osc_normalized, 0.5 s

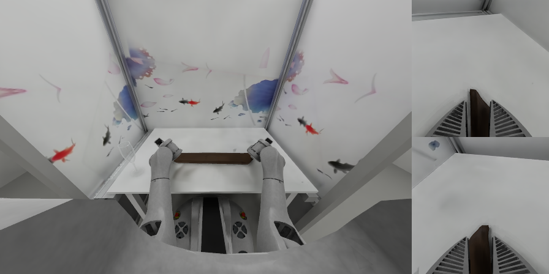R 368 -317 32, 67 -32 -67, -67 -65 -36, 34. L 374 293 28, 66 33 -67, 68 -64 35, 35. Base. Camera -237 23 576, 83 0 -55, 0 -100 -1

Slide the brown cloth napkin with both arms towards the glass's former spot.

[0.000, -0.014, -0.054, -0.006, -0.001, -0.001, 0.81, -0.002, 0.019, -0.049, 0.013, 0.001, 0.012, 0.81, 0.000, 0.000, 0.000]
